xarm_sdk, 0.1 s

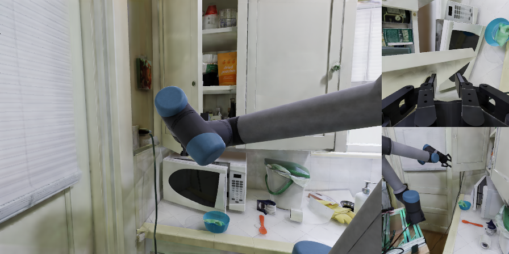R 415 75 406, 62 -57 -53, -40 35 -85, 30. Camera -155 427 539, 84 -53 -10, -53 -85 0
arm.set_servo_cartesian([415.1, 74.8, 406.4, -122.0, -0.5, -132.3])
arm.set_gripper_position(298)

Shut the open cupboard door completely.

arm.set_servo_cartesian([412.9, 15.8, 408.2, -121.9, -0.4, -132.6])
